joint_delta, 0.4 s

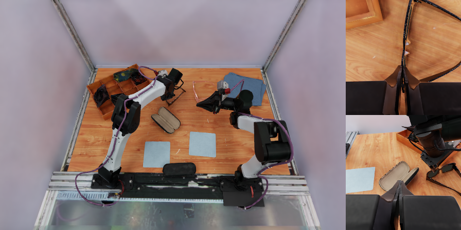R joints 6 91 39 65 -77 12, 315 -105 209, 13 99 5, 99 -13 -1, 0. L joints -33 133 112 -46 -28 -48, 466 69 53, 54 21 -82, 36 -93 0, 5. Camera -183 -6 952, 51 3 -86, 2 -100 -2

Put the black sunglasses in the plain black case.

L526381437506617507495
